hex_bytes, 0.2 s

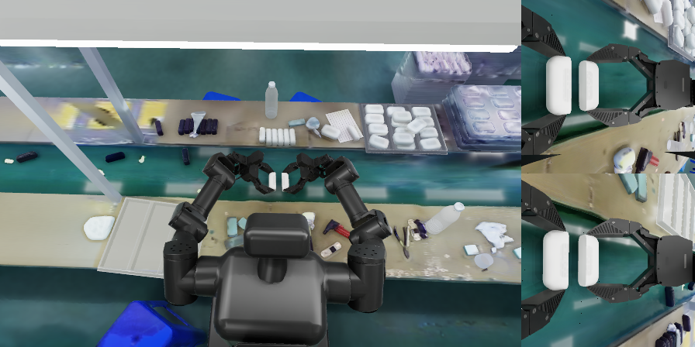R 89 1285 702, -70 71 1, 1 0 100, 89. L 38 1285 702, 70 71 0, -1 0 -100, 89. Camera 1310, -1 86 50, 100 1 0

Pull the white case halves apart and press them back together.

7D68017C28008008006707DA8007CD800800800658
